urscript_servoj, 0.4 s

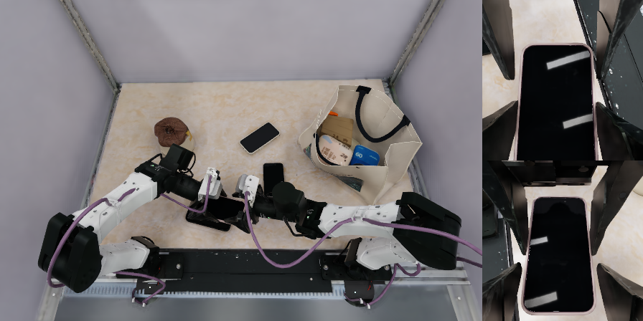R joints 65 75 27 36 -11 -2, 138 54 151, 23 95 -22, 97 -25 -3, 74. L joints -27 69 42 -41 59 64, 146 90 132, -23 -85 -47, -97 25 2, 75. Camera -163 -5 955, 49 4 -87, 1 -100 -4
servoj([1.1284, 1.3121, 0.4627, 0.6344, -0.1926, -0.0295]) # right
rq_move(37) # right
servoj([-0.4724, 1.2077, 0.7287, -0.7087, 1.0226, 1.1104]) # left
rq_move(33) # left

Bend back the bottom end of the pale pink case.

servoj([1.1275, 1.3102, 0.4536, 0.6216, -0.1923, -0.0330]) # right
rq_move(39) # right
rq_move(77) # left
